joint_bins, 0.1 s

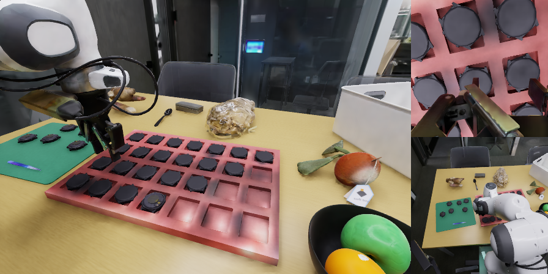R joints -2 -7 13 -151 1 147 13, 424 79 56, 3 1 -100, 6 100 1, 59. Camera 156 -345 330, 78 41 -47, 46 -89 -2

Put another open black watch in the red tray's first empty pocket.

130 131 131 132 126 127 137 182
